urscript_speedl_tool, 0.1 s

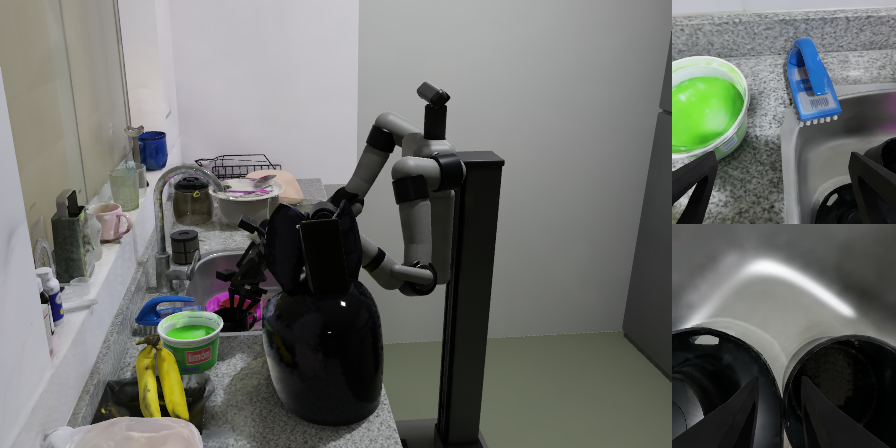R -273 861 1635, -35 83 -44, -73 6 68, 27. L -231 650 1447, -83 55 -3, -3 0 100, 85. Base. Camera 821, 0 34 94, 100 0 0

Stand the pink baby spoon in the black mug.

speedl(in_tool([0.043, 0.119, -0.152, -0.09, -0.10, -0.07]), a=5) # right
rq_move(175) # right
speedl(in_tool([0.000, 0.000, 0.000, 0.00, 0.00, 0.00]), a=5) # left
rq_move(14) # left
set_base([0.000, 0.000, 0.00])
